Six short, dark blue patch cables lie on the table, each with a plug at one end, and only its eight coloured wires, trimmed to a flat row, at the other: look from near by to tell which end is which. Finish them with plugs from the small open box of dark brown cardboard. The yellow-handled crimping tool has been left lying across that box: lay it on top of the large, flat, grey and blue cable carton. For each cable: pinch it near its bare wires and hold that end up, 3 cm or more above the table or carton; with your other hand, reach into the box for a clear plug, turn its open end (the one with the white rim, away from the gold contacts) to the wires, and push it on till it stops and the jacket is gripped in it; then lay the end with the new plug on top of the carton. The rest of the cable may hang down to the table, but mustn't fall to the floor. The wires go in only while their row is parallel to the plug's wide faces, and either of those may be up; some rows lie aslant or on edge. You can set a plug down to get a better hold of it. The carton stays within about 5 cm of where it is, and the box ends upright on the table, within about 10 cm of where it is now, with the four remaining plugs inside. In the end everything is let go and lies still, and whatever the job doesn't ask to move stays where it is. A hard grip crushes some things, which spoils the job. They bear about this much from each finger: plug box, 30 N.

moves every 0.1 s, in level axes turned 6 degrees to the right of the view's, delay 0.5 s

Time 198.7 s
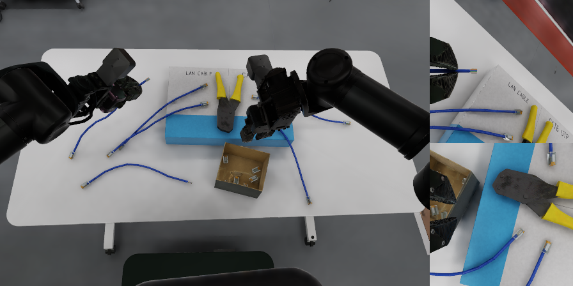C543 R528621333495600505595503531020e592535289 L450613364527571565570532436005e396543250

R495502486495508499500 L527492502505506504497e509506507
R497502489496507499500e501493502 L520494502504505504497e508505505
R499501493497504499500e501490503 L516495501502504502497
R499500493497504499500 L507495501
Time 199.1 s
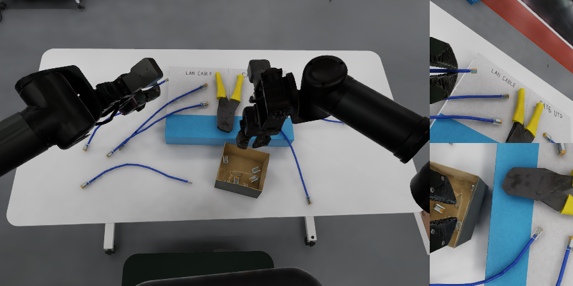C543 R526621327498600495599502515020e592537288 L461611364527569568560543433005e400544253

R498501492497506499500 L502496501
R498501490497505499500 L501497501
R498501490497504499500 L501497501
R498501492497504499500 L501497502
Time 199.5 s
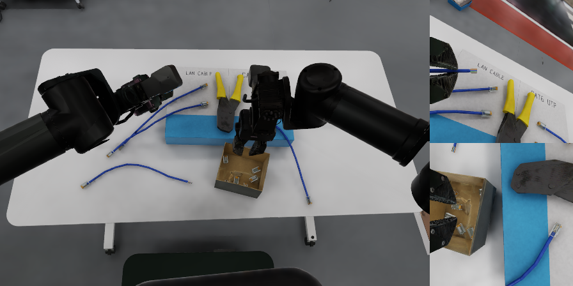C543 R525622323499599490600502506020e592537288 L470610365528567569553549431005e402545256

R498501492497504499500e500495501 L501497501
R498501492497504499500e500495501 L501498501
R499500496
R499500498
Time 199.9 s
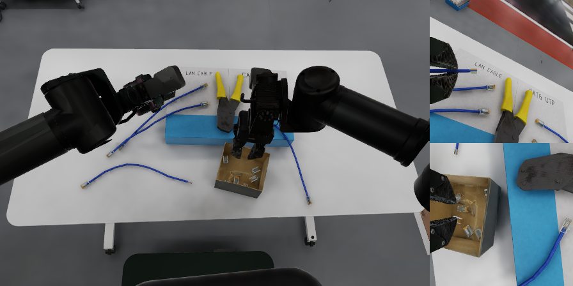C543 R524622320499599486600501499020e593536288 L470609365528567569552549430005e403545256

hold
hold
hold
hold
